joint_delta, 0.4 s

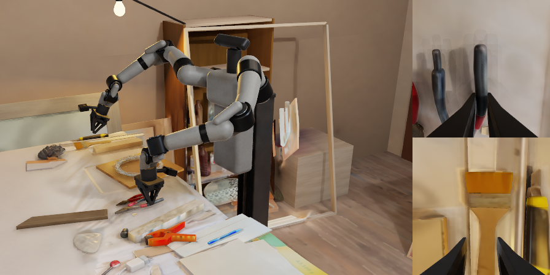R joints -15 107 -31 -98 91 31 -7, 395 -586 83, 40 -16 -90, -17 -98 9, 29. L joints -58 35 -64 -83 -40 -47 -68, 484 102 27, -2 2 -100, -4 100 2, 11. Torso joints 704. Base. Camera 1194 1408 805, -55 -76 -34, -81 59 0

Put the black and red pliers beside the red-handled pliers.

R500500500500500500500499 L510492500508482500510489 B500500500
